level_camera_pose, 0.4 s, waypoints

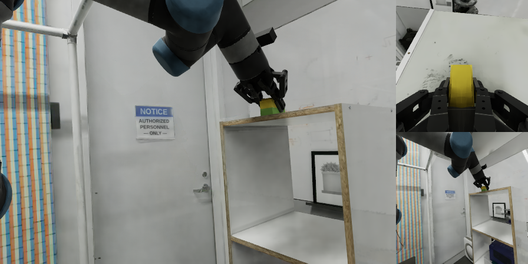R 188 -75 615, 50 70 50, 71 0 -71, 30. Camera 252, 0 -4 100, 100 7 0
R547481404550570550571500429030

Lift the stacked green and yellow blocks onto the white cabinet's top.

R547481404550570550571500429080
